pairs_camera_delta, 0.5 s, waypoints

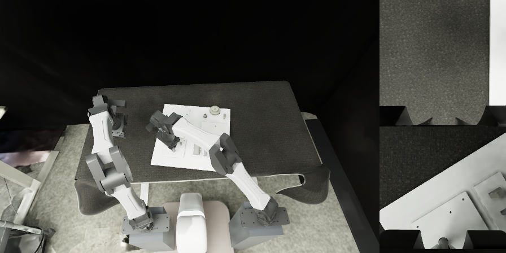R -83 108 1070, -20 39 90, 62 -66 42, 13. L -320 50 1003, 6 20 98, 100 6 -7, 33. Camera 996, -3 -55 -84

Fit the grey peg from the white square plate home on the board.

R: position x=-3 y=-1 z=+3 rotation rx=+0.0 ry=+0.5 rz=-0.2 grip=-13 | L: rotation rx=+0.1 ry=+0.1 rz=+0.1
